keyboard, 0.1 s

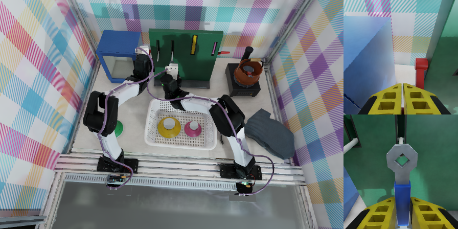R 4 761 652, 4 18 98, 100 -1 -4, 16. L -137 723 712, -3 27 96, 100 -1 3, 2. Camera 944, 0 89 46, 100 0 0

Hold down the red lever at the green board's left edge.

R> f1 w2 x16
